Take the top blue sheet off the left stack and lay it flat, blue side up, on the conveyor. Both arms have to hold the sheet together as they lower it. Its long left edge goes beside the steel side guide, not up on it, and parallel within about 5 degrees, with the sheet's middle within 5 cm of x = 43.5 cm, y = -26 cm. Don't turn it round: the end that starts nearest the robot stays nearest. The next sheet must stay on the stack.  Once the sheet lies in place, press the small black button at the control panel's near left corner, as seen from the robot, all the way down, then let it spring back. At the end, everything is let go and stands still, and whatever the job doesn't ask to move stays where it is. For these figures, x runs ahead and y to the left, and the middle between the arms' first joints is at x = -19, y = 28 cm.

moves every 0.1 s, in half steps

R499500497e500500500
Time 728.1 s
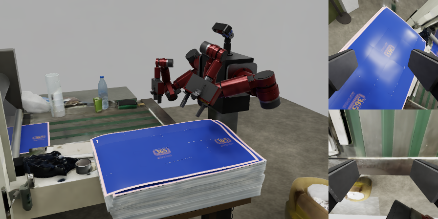C519 R486676790499600497465502594078e505658827 L528616576449583478424469557078e552615622

R495502490497504501500e500500500
R491504478494508504500e500500500
R488506468492510505500e500500500
R486506458489512507500e500500500
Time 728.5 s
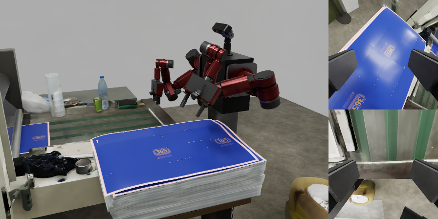C519 R484676785496600493470506595078e505658827 L528616576449583478424469557078e552615622

R482508451486514508500e500500500
R478508443486516510500e500500500
R477508436483518511500e501498498
R475506429479520509500e501500498
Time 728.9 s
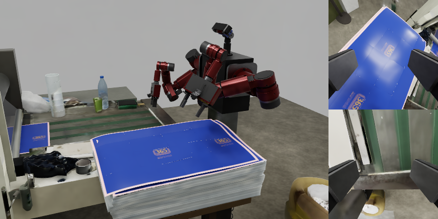C519 R478678769486597479484518597078e506658826 L528616576449583478424469557078e552615622

R473504422477520511500e501500498
R473502417474518512500e501500498
R474498414474516512500e501500498
R478496411472514511500e501500496
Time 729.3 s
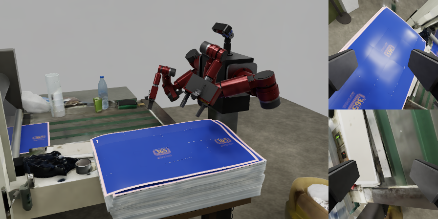C519 R472677750473589462495538592078e506658826 L528616576449583478424469557078e552615622

R483492408468510512500e503502499
R490488407467508509500e503502499
R501484406467506507500e501500496
R509482405466502506500e501500496
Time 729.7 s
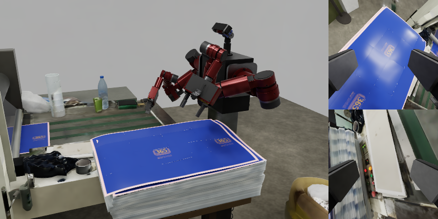C519 R471673728464573442497561579078e506658825 L528616576449583478424469557078e552615622

R520480407464498506500e503502499
R533478412465494502500e503502497
R546478415468490501500e502502494
R558478419468488499500e502502494
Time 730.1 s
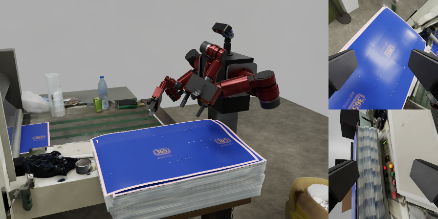C519 R479667708467553422492581558078e506659824 L528616576449583478424469557078e552615622

R570480426468484495500e503504497
R577480435470480493500e505504498
R584484446475478493500e503502497
R590484452476478491500e503502497
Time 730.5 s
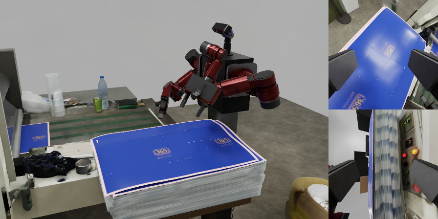C519 R497662693483534408489593536078e507659823 L528616576449583478424469557078e552615622

R593488462477476492500e503504499
R593492473482476491500e504504500
R588494481485476488500e503504499
R583494488487478489500e503502499
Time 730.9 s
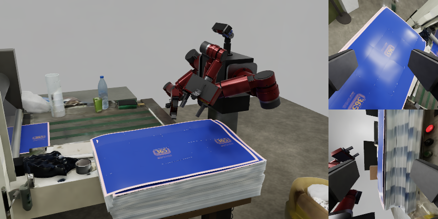C519 R517659688503521402492598520078e508660823 L528616576449583478424469557078e552615622

R572496495490480492500e503502499
R565498498492482493500e503502499
R551498500494486493500e503502499
R536500501498490495500e501502498
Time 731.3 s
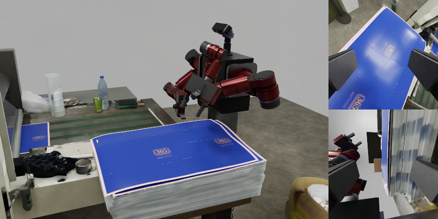C519 R530658687516515402495599514078e508660823 L528616576449583478424469557078e552615622

R519500501e500500500
R508500501e500500500
hold
hold
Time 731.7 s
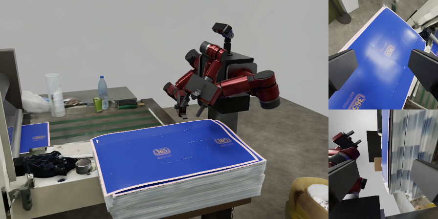C519 R532658687517514403495599514078e508660822 L528616576449583478424469557078e552615622

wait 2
R500498500498500499500e502500501
R499490497496500500500e503502499
R498480493494500500500e504504495
R501468492489500500500e505506493
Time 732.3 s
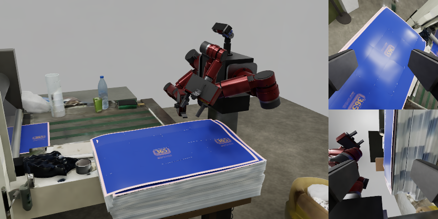C519 R532655686517510402495599510078e509661822 L528616576449583478424469557078e552615622

R503458491487500501500e505506491
R503452491485498499500e506508489
R505446491483498500500e509510488
R509444493480498501500e510512485
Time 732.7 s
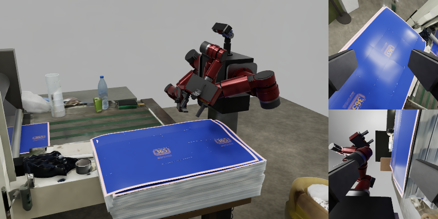C519 R532645685518500402495600500078e510662820 L528616576449583478424469557078e552615622

R514442492481496499500e511512483
R513444494483496500500e511512481
R518444496482496502500e513512481
R522448498482494502500e516514480
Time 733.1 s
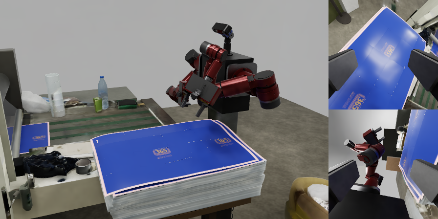C519 R536631683522485403494598484078e513665815 L528616576449583478424469557078e552615622

R522456498484494503500e517514478
R522464498488494504500e517514478
R525472496490494505500e520514475
R524480494494494504500e529520474
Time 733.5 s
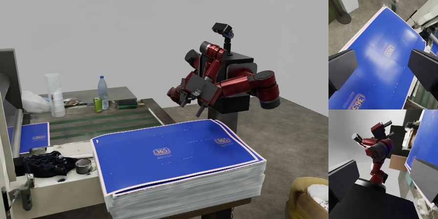C519 R540625683526478406491597475078e515667812 L528616576449583478424469557078e552615622

R522490491497494503500e534524472
R529496491500492504500e540526468
R530506488503492503500e540524466
R523512483503494503500e535520468
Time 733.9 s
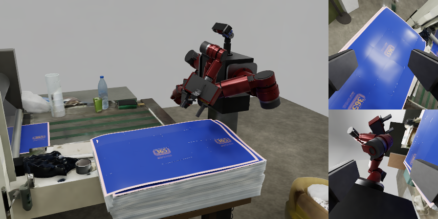C519 R544626680530481406488597477078e521671807 L528616576449583478424469557078e552615622

R504520478508500501500e525514473
R492530476513504500500e522510474
R486534475513508499500e524510477
R481540476514508497500e523510479
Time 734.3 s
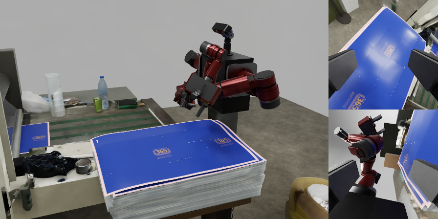C519 R543634675527491404488598487078e527674802 L528616576449583478424469557078e552615622

R479544475516508497500e521508478
R475544476517510495500e519506477
R473544480515512495500e518506479
R473542481515512495500e518506481
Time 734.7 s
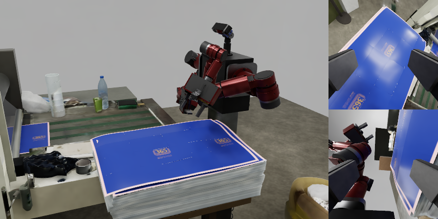C519 R537644670520503402490599501078e531675799 L528616576449583478424469557078e552615622

R474540484515510495500e516504480
R474536488513510494500e513504481
R477530492511510493500e510504485
R481524493508508496500e507502486
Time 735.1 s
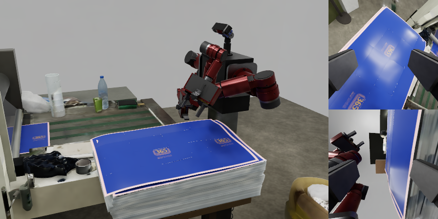C519 R533652668513512402494599511078e534676797 L528616576449583478424469557078e552615622

R485518494505506498500e505502487
R491510497503504497500e502500488
R494502498e499500491
R496500499
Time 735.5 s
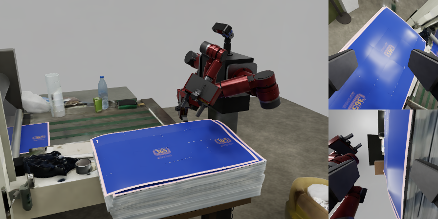C519 R531654667512514402495599513078e535676796 L528616576449583478424469557078e552615622

hold
hold
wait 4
R496500500500502500500e502500501
R487500500498506499500e499500504
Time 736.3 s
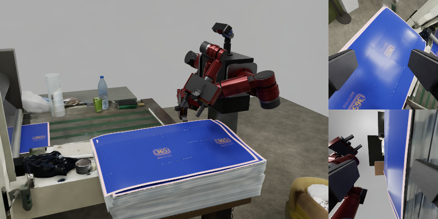C519 R531654667511514402495599513078e535676796 L528616576449583478424469557078e552615622

R475500499498508499500e493498506
R464502499498510499500e486498508
R458498499496514500500e483496511
R457498501495514502500e480496514
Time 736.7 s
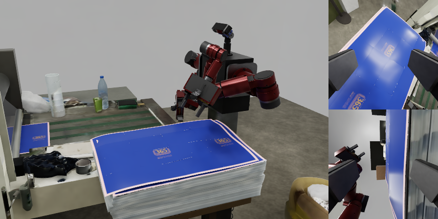C519 R522653667501510401498599510078e532675798 L528616576449583478424469557078e552615622

R459494502493514502500e479494516
R463492503491512501500e477494517
R470492506490506503500e476492519
R480492508490502505500e474490518
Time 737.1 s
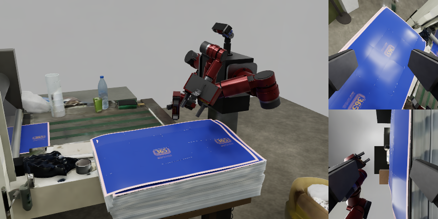C519 R516651667494503400498600503078e528674801 L528616576449583478424469557078e552615622

R492494505492498505500e474490518
R504502506493494506500e474490518
R514508507496492505500e476490519
R520520510500488506500e478488520
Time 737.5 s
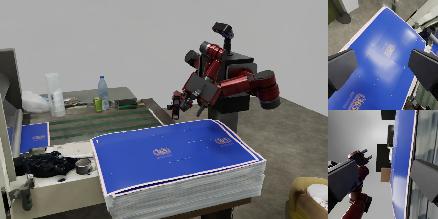C519 R518651669500497400494600497078e522672805 L528616576449583478424469557078e552615622

R526524510500486504500e478488520
R526532510505486504500e479488516
R526538512507486505500e479488516
R524536511508488503500e484490513
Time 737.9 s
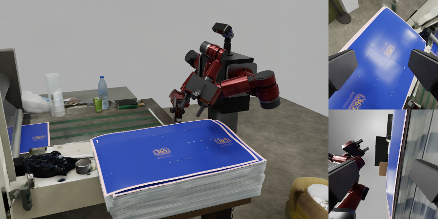C519 R524657671511500401492600499078e519670809 L528616576449583478424469557078e552615622

R522532510508490501500e486492510
R515526510506492502500e491494507
R506516507504494501500e497498503
R499506502e500500500
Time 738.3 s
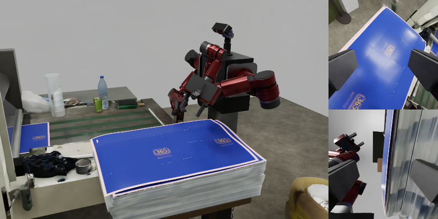C519 R527662673517504401492600503078e517668810 L528616576449583478424469557078e552615622

R496502499
hold
hold
hold
R502496501e500500500
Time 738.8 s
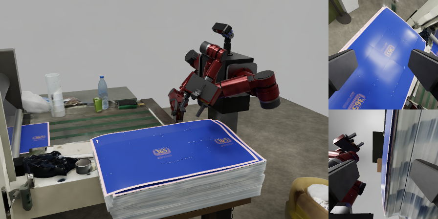C519 R527662673516504401491600503078e517668810 L528616576449583478424469557078e552615622

R506490500e501500498
R511482498496498499500e501500496
R516476497494496500500e502502494
R524472498496494500500e501502492
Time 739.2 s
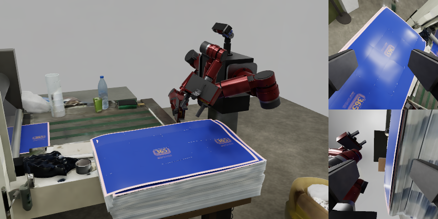C519 R530658673519502402492600500078e517669809 L528616576449583478424469557078e552615622

R526468499496492499500e502502488
R525468496496494499500e504502489
R527472497497494501500e505502487
R527476497500494500500e505502487
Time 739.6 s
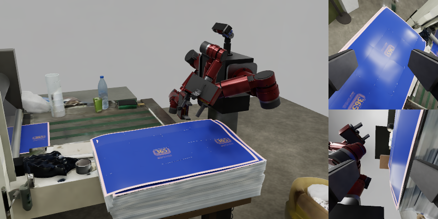C519 R536652672524500403492600498078e518669807 L528616576449583478424469557078e552615622

R523482496500496500500e506502485
R518488496502498501500e506504485
R513496494506500500500e506502485
R503498491506502500500e506502483
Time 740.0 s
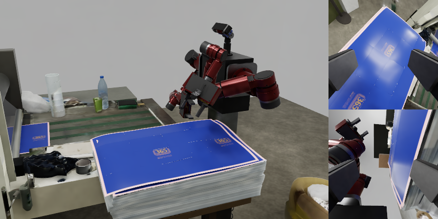C519 R539650671525503403492600501078e519670804 L528616576449583478424469557078e552615622

R497500490506504500500e506502485
R491506490509506499500e505502487
R483508489509510499500e507502488
R478506490507512498500e506502489
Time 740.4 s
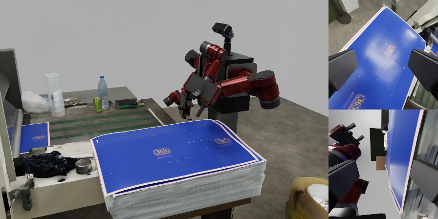C519 R537652669520509402493599508078e520670801 L528616576449583478424469557078e552615622

R477504492505510498500e505502491
R477504494504510500500e505502491
R479506494504510500500e505502493
R483502494503506499500e502500494
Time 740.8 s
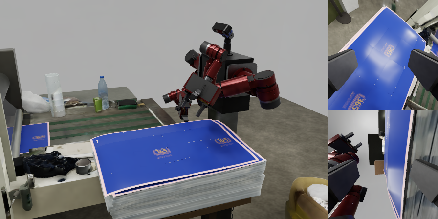C519 R532654667512513402495599513078e521671799 L528616576449583478424469557078e552615622

R491500497501504498500e501500496
Re500500500
hold
hold
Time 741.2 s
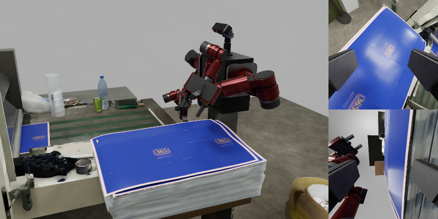C519 R531654667511514401495599513078e521671799 L528616576449583478424469557078e552615621

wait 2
L499502497e501500498
L500506489498502495500e500502489
L501512475496504488500e500504477
L503518463495506483500e502508467
L505524453495508479500e503510456
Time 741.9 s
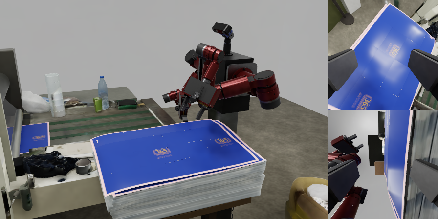C519 R531654667511514401496599513078e521671799 L528619570457587477424478561078e552616616

L507532441496508475500e506512449
L512540432498510471500e510514440
L519548426500512470500e514516433
L527556421505512470500e519514426
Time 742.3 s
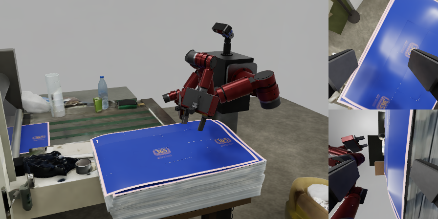C519 R531654667511514401496599513078e521671799 L531629555475595480427495569078e555619603

L537564418510514467500e525514422
L548570416514514467500e531512417
L560574418519514471500e538510414
L571576424527514474500e547506413
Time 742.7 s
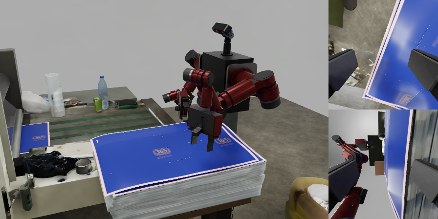C519 R531654667511514401496599513078e521671799 L541644538496600495437501577078e562621585

L581576430532512478500e553502413
L591576440535512485500e559500415
L596572453540510491500e566498420
L598566466542506496500e573494423
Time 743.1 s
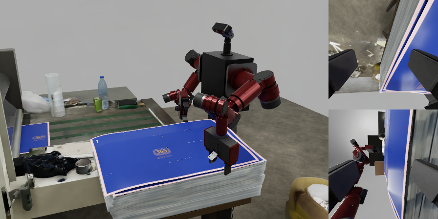C519 R531654667511514401496599513078e521671799 L560661527506597524444483581078e575621568

L600558477543502505500e578492429
L598548489543500512500e580488434
L589536501541498517500e584484441
L580526508538496523500e585480448
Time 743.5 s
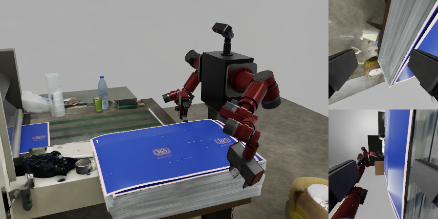C519 R531654667511514401496599513078e521671799 L579671527496584554450452572078e592619554

L571514516536492528500e585476455
L561502518533490531500e584476463
L548492520530488535500e584476469
L546486519524486532500e577476475
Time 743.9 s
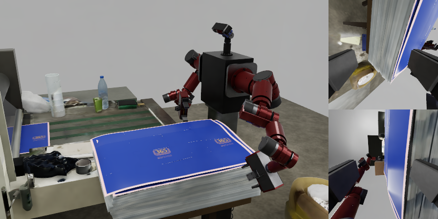C519 R531654667511514401495599513078e521671799 L590671531473564571461425553078e609614547

L534480519520486533500e570478483
L523474517517486534500e566478488
L519470513514486531500e561478491
L515472510509488527500e551478493
